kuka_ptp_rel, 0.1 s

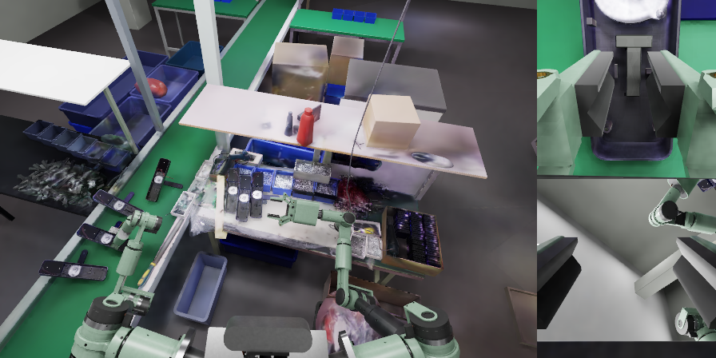R joints 135 -103 -54 -62 77 95 54, 522 -4 296, 3 99 16, -70 13 -70, 58. L joints 58 78 -91 -91 17 120 -77, 472 691 58, 11 56 -82, 98 -20 -1, 20. Camera -108 5 1244, 63 0 -77, 2 -100 2

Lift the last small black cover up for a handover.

R: GRIP(59.6)
L: PTP_REL {A1 -2.18, A2 -0.51, A3 0.46, A4 -1.03, A5 -0.07, A6 3.44, A7 1.06}
L: GRIP(30.2)
